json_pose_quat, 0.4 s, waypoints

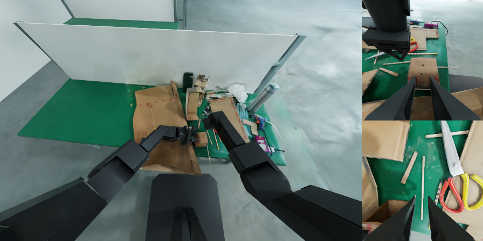R 546 -149 54, 16 5 -99, 22 -98 -1, 26. L 461 -62 83, 9 -86 -51, -99 -10 -1, 29. Base. Camera 219 26 701, 50 0 -86, 0 -100 0
{"right": {"position": [0.546, -0.149, 0.054], "rotation": [0.014, -0.990, -0.111, -0.084], "gripper": 0.026}, "left": {"position": [0.461, -0.062, 0.083], "rotation": [0.330, 0.643, -0.584, 0.371], "gripper": 0.029}, "base": [0.000, 0.000, 0.000]}

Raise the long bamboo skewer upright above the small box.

{"right": {"position": [0.546, -0.148, 0.043], "rotation": [0.011, -0.992, -0.107, -0.060], "gripper": 0.027}, "left": {"rotation": [0.330, 0.643, -0.583, 0.371]}}
